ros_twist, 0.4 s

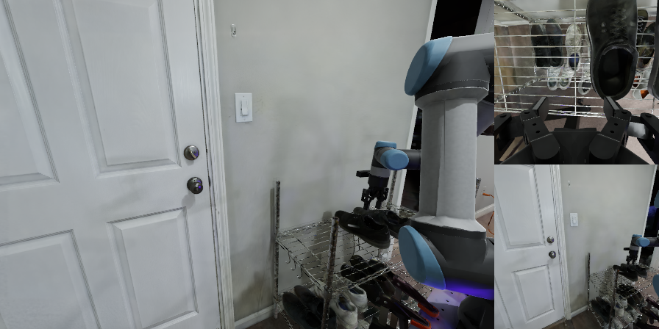R 420 -314 74, 2 9 -100, -22 -97 -9, 70. Camera 45 625 524, 80 -54 -26, -57 -82 -3

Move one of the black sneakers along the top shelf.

twist: {linear: {x: 0.007, y: -0.024, z: -0.027}, angular: {x: 0.01, y: 0.01, z: 0.02}}
gripper: {position: 0.065}
